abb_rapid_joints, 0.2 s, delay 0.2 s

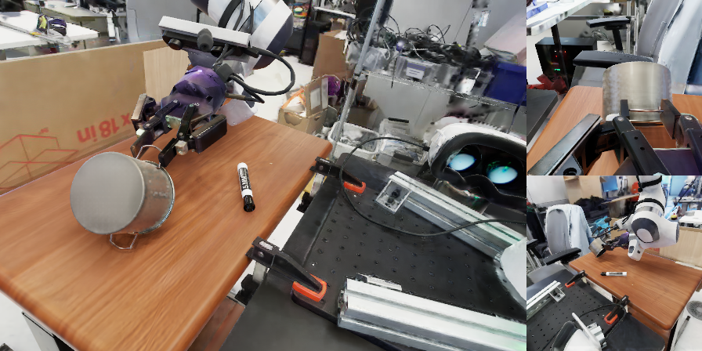R joints -36 48 29 -109 48 109 35, 518 154 98, -18 95 -26, 98 19 -1, 36. Camera 254 402 315, 32 -76 -56, -87 -47 15
MoveAbsJ [-35.6,48.3,28.7,-109.4,47.6,108.7,34.8], vmax, fine, tool0;
g_MoveTo 36.0;

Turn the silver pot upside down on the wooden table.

MoveAbsJ [-29.4,44.7,24.5,-111.5,42.3,121.5,36.8], vmax, fine, tool0;
g_MoveTo 0.3;
